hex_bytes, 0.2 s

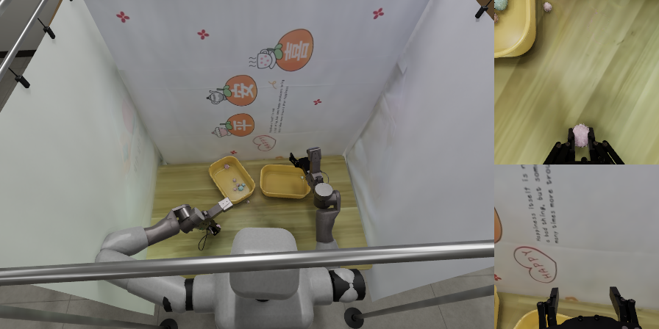R 217 1046 700, -22 28 94, 98 3 22, 70. L -158 1229 428, 29 94 19, 56 0 -83, 15. Camera 1295, -2 85 53, 100 2 0

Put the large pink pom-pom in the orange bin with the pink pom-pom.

8008008008008008000007E181680F7F47F5805FFF
